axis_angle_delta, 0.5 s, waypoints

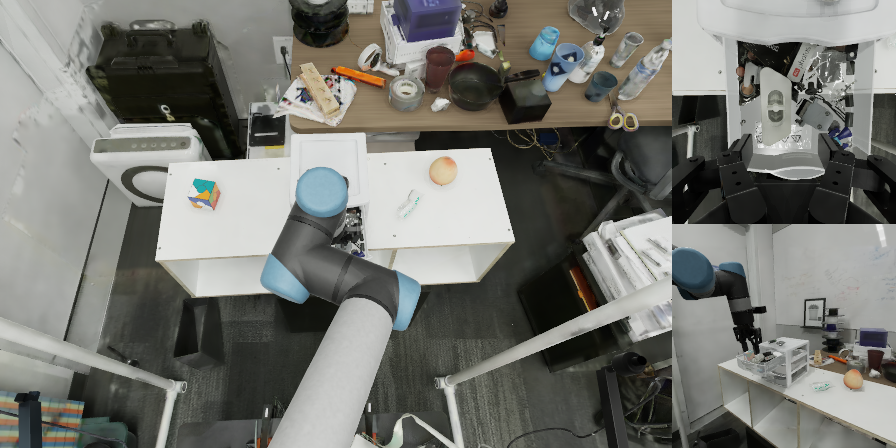R 526 -65 486, 16 1 -99, 4 -100 0, 59. Camera 158 -86 1303, 45 0 -89, -1 -100 0

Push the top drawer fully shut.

position: -4.1 -1.3 -0.6; rotation: 0.05 -1.00 0.02 11.9; gripper: 8.3
